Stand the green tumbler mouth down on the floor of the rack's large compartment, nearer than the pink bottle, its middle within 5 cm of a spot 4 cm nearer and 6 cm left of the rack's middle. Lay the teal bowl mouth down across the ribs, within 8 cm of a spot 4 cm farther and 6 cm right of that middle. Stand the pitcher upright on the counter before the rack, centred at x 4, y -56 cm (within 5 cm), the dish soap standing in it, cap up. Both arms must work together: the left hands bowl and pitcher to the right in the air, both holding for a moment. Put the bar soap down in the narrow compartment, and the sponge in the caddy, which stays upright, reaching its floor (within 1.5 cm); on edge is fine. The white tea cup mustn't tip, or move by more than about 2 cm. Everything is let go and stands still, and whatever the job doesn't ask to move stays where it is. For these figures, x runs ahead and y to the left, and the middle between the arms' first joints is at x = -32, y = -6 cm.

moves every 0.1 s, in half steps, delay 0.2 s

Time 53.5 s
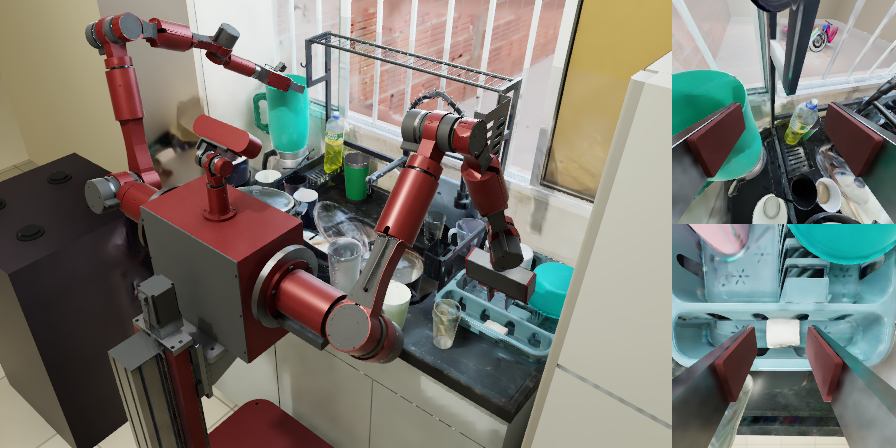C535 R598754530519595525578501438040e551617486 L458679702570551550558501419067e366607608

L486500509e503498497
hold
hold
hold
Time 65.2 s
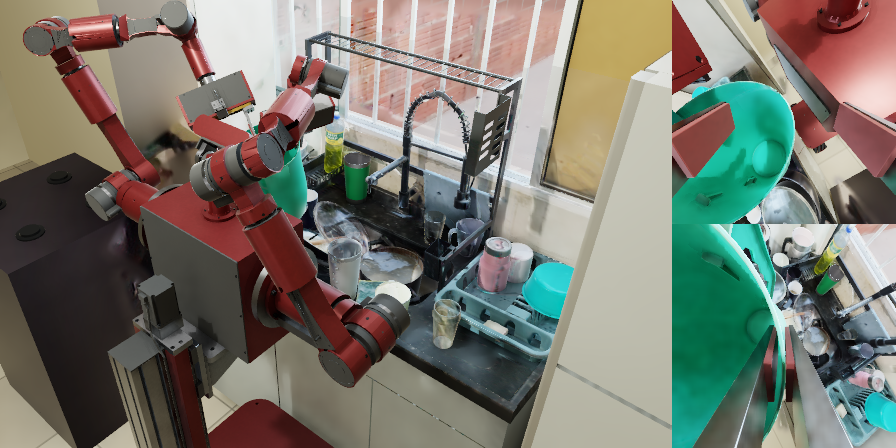C535 R471664568491582556591484538005e465611450 L440658549542576450410529468085e332603577

hold
R517498499501506502496e504498499
R565496494499520506496e514492499
R629494485498540510496e529484497
R687496466496558514496e543476496
R728504441495572517496e553472493
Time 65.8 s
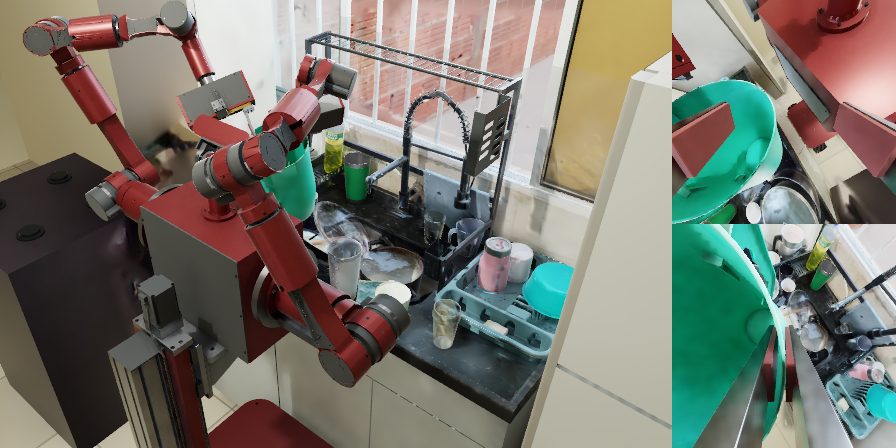C535 R486663567497582557597488523005e469609450 L440658549542576450410529468085e332603577

R754518409494584521496e562472493
R763538376493592523496e566472495
R749558343492596525496e570474497
R728570314490598526496e570476497
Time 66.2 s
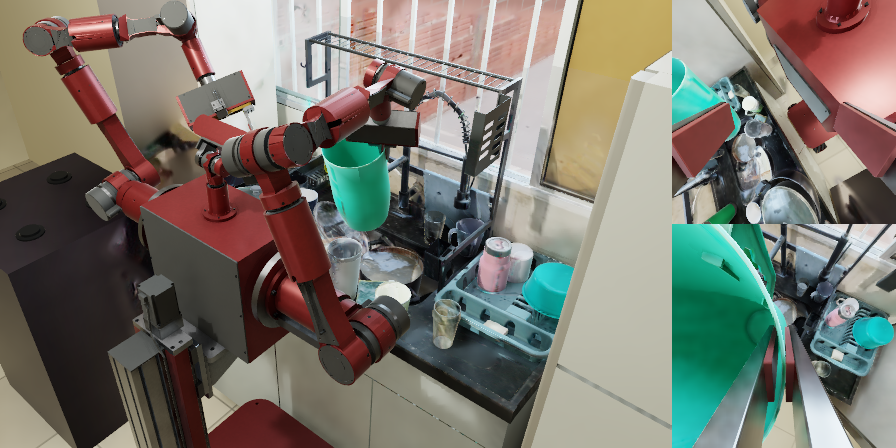C535 R545668543520586546588504453005e482603449 L440658549542576450410529468085e332603577

R686582301489592524496e568480501
R649586296488588523496e565484501
R606580307488578520496e557488503
R568566336490562516496e545492502
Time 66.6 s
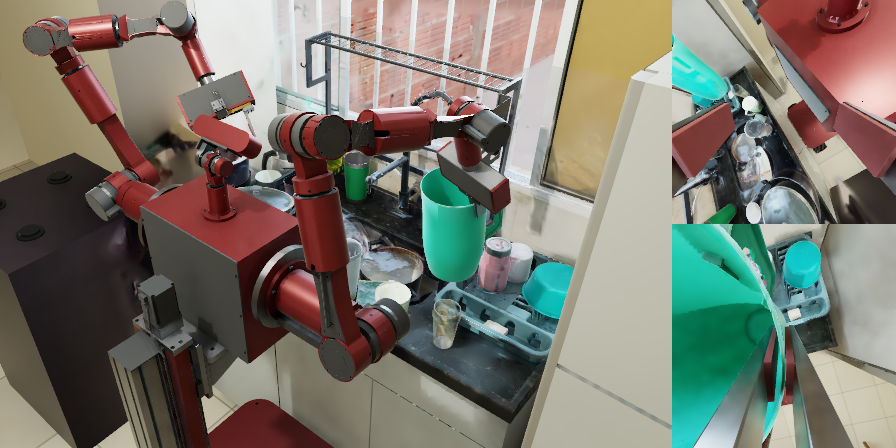C535 R580683506528593524542510410005e494599449 L440658549542576450410529468085e332603577

R541552373492548512496e535494502
R519530428495528507496e520498502
R504510473497508503496e507500499
R501502494
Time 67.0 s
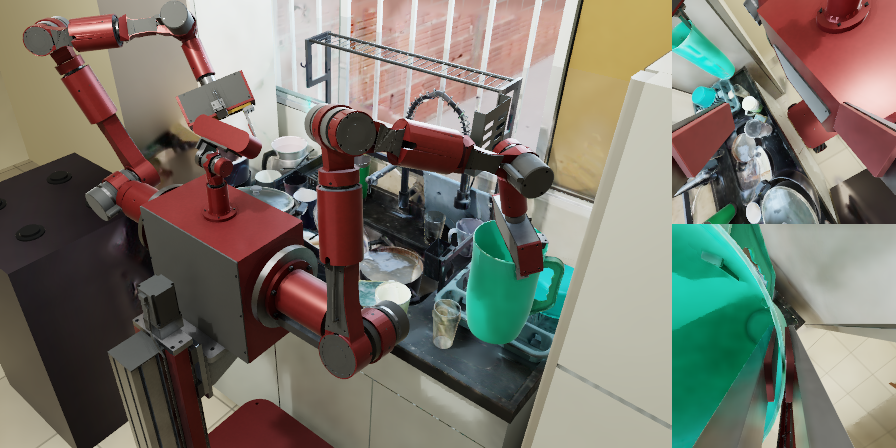C535 R591694479526596508506507400005e502598449 L440658549542576450410529468085e332603577

hold
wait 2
R501514502e506500501
R504548505e522498505
R505586506e540498511
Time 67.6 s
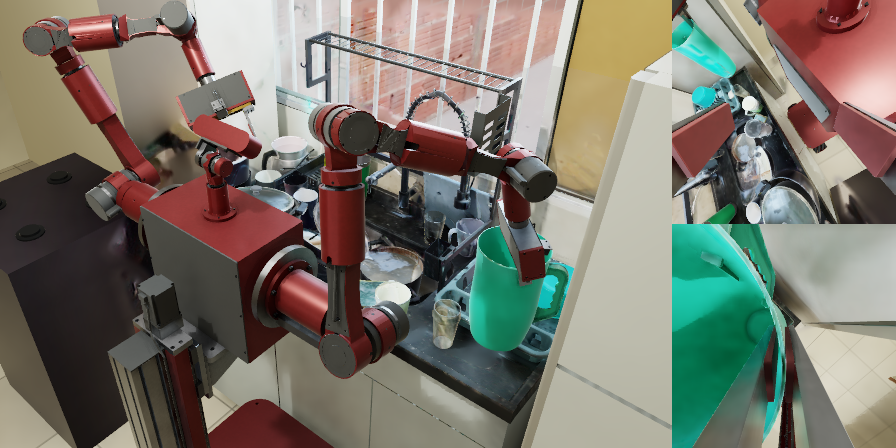C535 R591695479526596508506507400005e504597450 L440658549542576450410529468085e332603577

R500608503502500499496e554500515
R493608498e554502515
R488590495e548502515
R489556493499500498496e529502510
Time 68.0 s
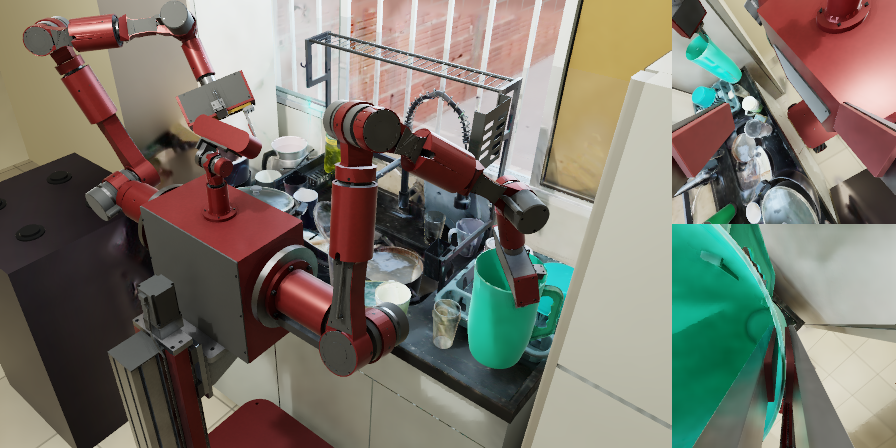C535 R591716479527596509506507400005e512597452 L440658549542576450410529468085e332603577

R493522495e511502504
hold
hold
hold
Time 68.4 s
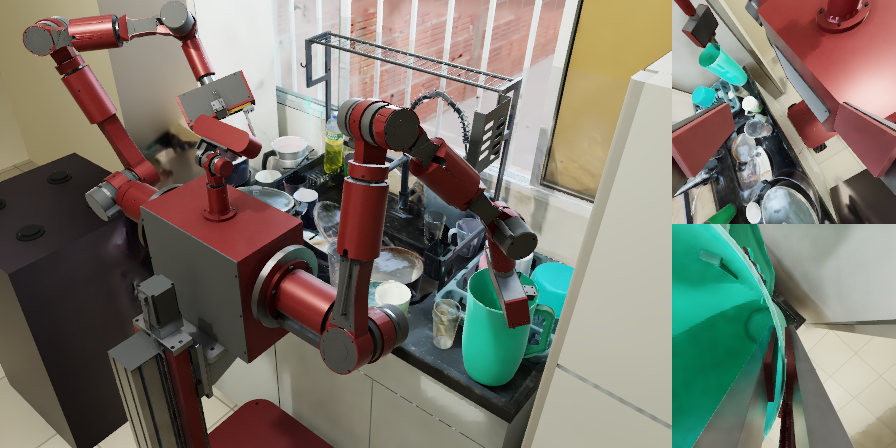C535 R590723479527596508506507400005e517598454 L440658549542576450410529468085e332603577

hold
R501502502
R501504502
R500504500
R500504500e496504529
R503506500e493504536
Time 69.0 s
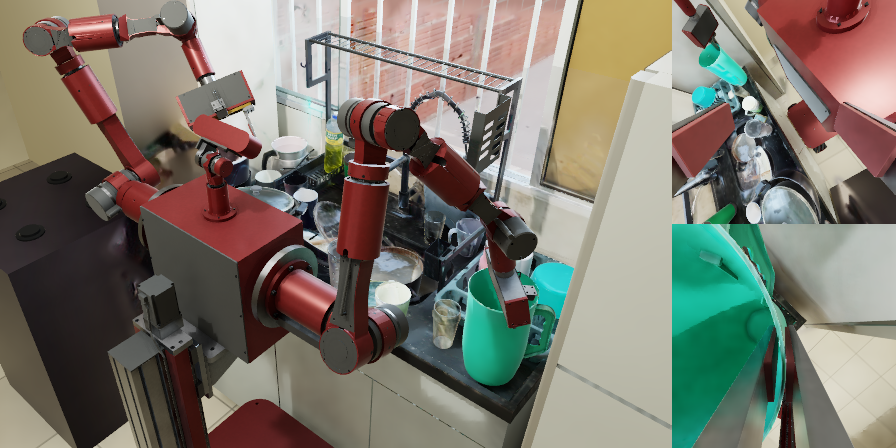C535 R590723479527596508507507400005e517598455 L440658549542576450410529468085e332603577

R503506500
R501504502
R500504500500500503496
R502506499e501504523
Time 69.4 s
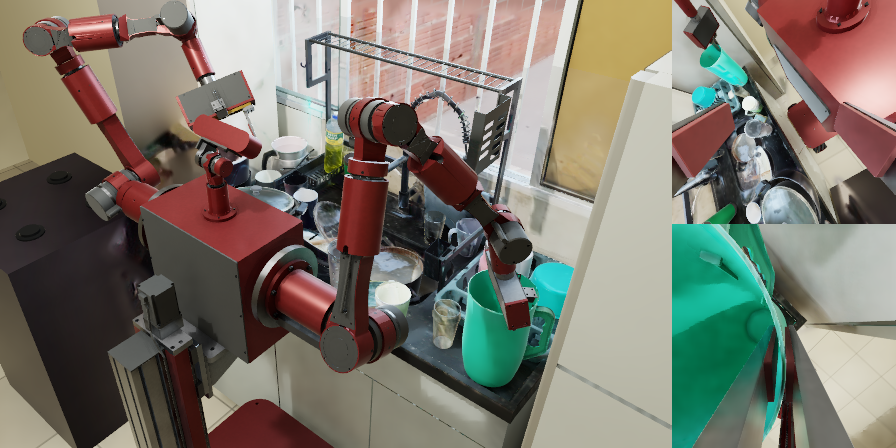C535 R590724479527596508506507400005e517599459 L440658549542576450410529468085e332603577

R503504500e496504527
R500504500
R500504500
R500504500
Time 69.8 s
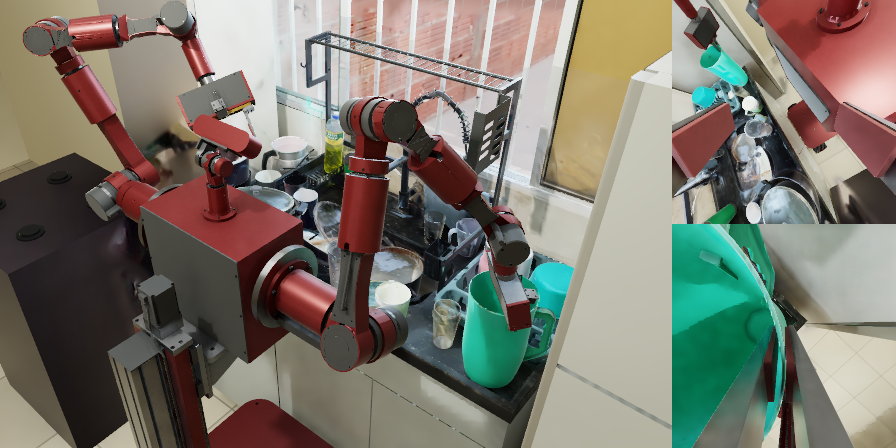C535 R591725479526596508506507400005e517599461 L440658549542576450410529468085e332603577

R500506500
R500506500
R500506500
R500504500
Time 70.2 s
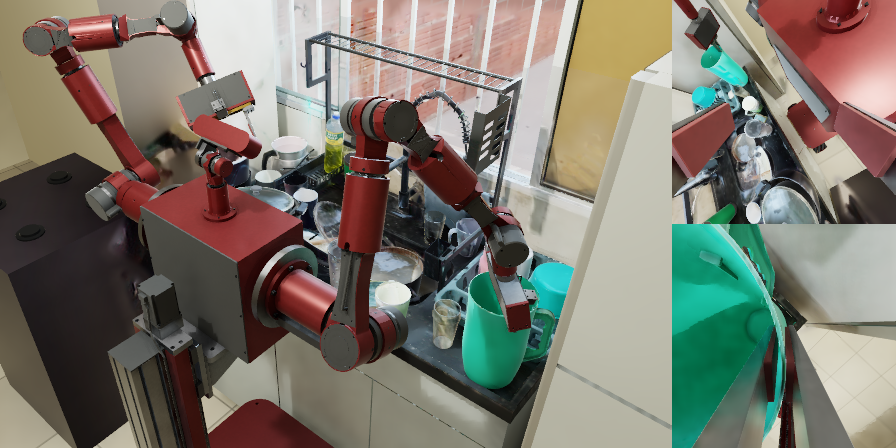C535 R591726479526596508506507400005e518599461 L440658549542576450410529468085e332603577

R500504500
R500506500
hold
Re498502510
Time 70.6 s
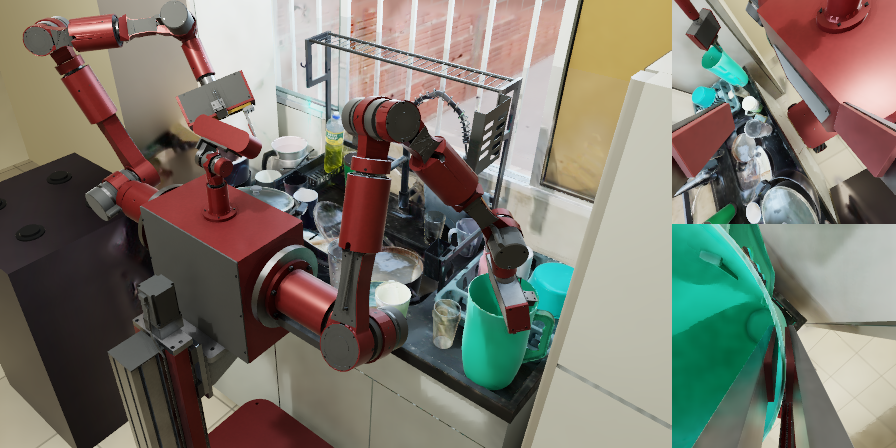C535 R591727479526596508506507400005e518599462 L440658549542576450410529468085e332603577

Re495502509
hold
hold
hold
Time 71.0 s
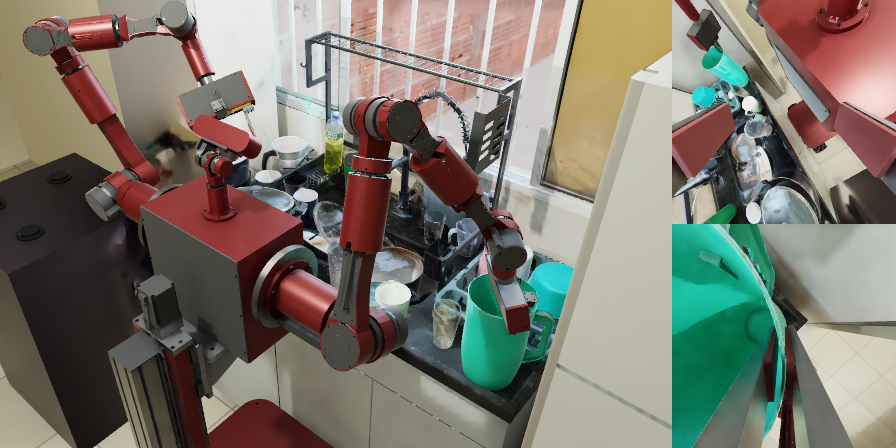C535 R590727479526596508506507400005e519599462 L440658549542576450410529468085e332603577

hold
R503502503
R505502506
R503502503500500500529
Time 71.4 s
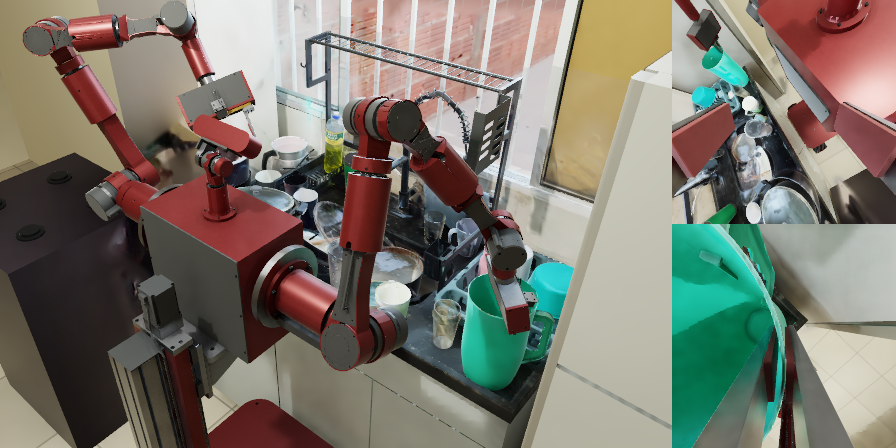C535 R591727479526596508506507400005e519599462 L440658549542576450410529468085e332603577

R501500502500500500529
R498500501500500500512
hold
hold
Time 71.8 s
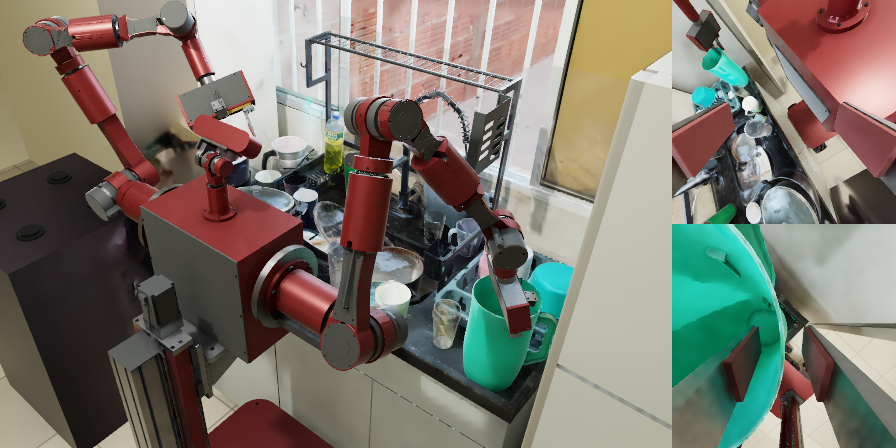C535 R591727480526596508506507400034e519600463 L440658549542576450410529468085e332603577

hold
R500458500500500500508
R497414500500500500508
R496398501499500498539
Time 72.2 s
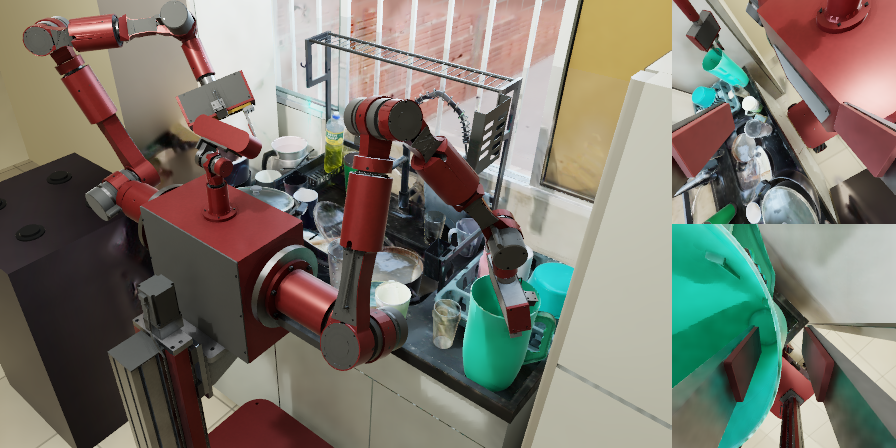C535 R591724480526596508506507400040e515600463 L440658549542576450410529468085e332603577

R494396502500500497537
R497442503502500499513
R500484500
hold
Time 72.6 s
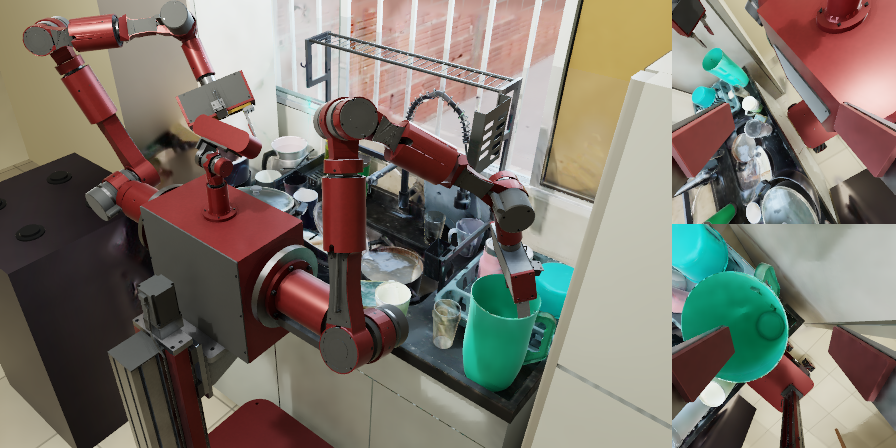C535 R591705480528596509506507400079e503600463 L440658549542576450410529468085e332604577

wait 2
L503500500499498498500e500500503
L512500505496496498500e504500507
L526500513495494497500e510498512
L539502520495488494500e514498517
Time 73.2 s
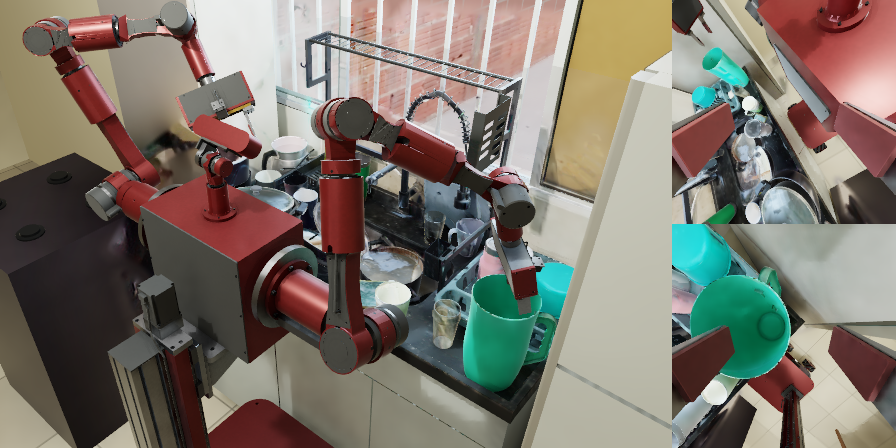C535 R591705480527596509506507400079e502600463 L440658549543575450410529467085e333603578

L551504528492484494500e517498525
L560504536491482492500e524498529
L568504542491478492500e527500533
L576506552488476492500e530500537
